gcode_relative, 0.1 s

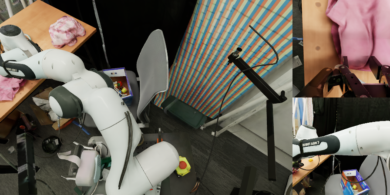R 525 702 57, 2 47 -88, 50 76 42, 42. Camera -6 -4 832, 43 -1 -90, 0 -100 1

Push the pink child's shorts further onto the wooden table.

G91 G1 X0.1 Y-0.4 Z0.5 A0.0 B0.0 C0.0 S46.0
